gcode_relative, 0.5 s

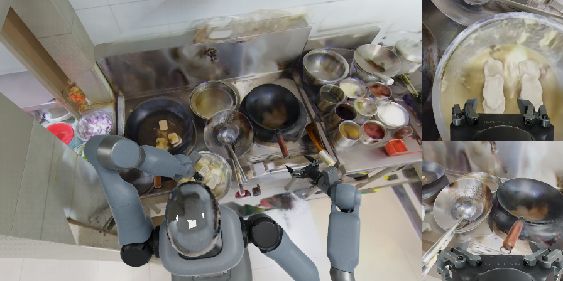R 309 -465 294, 77 28 -58, 36 -93 4, 103. L 339 13 153, 19 -17 -97, -73 -68 -2, 69. Camera -86 -47 1329, 47 -3 -88, -10 -99 -2

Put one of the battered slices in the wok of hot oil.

T2 G91 G1 X14.4 Y-4.6 Z-53.7 A0.4 B0.3 C-0.3 S54.6
